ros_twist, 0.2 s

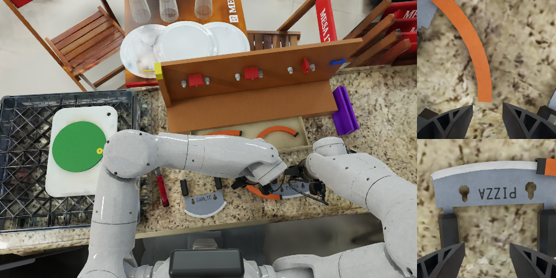R 300 -323 85, 4 -3 -100, -9 100 -4, 39. L 277 -138 84, -1 0 -100, -60 80 1, 36. Camera 137 4 974, 30 -1 -95, 0 -100 1

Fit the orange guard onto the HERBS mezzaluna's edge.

right_twist: {linear: {x: 0.053, y: -0.150, z: 0.000}, angular: {x: 0.00, y: 1.17, z: 0.23}}
right_gripper: {position: 0.040}
left_twist: {linear: {x: 0.007, y: 0.006, z: 0.006}, angular: {x: -0.02, y: 0.01, z: 0.01}}
left_gripper: {position: 0.036}
